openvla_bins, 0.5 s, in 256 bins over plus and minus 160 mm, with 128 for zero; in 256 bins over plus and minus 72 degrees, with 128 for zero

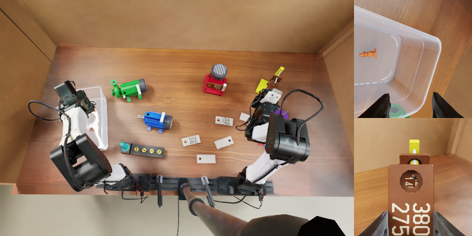R 426 -116 897, 49 -75 46, 87 45 -18, 39. L -424 -79 876, -32 -23 92, -40 -84 -35, 37. Camera 930, -1 -36 -93

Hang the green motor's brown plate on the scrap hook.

128 128 128 128 128 128 78 128 128 128 128 128 128 102
